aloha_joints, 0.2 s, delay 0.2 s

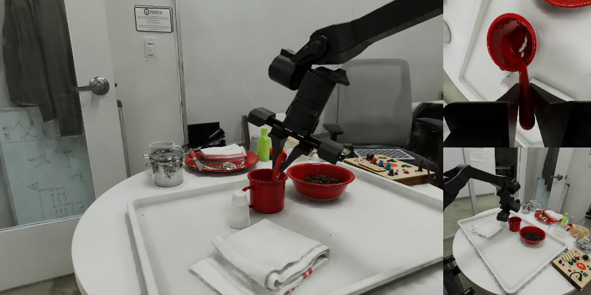R joints 8 126 108 -53 -12 67, 493 107 129, 29 25 -92, -78 -50 -38, 11. Camera 47 473 321, 85 -45 -26, -47 -88 -3
[0.139, 2.196, 1.881, -0.921, -0.213, 1.163, 0.12]

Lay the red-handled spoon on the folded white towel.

[0.168, 2.096, 2.014, -1.142, -0.204, 1.183, 0.00]
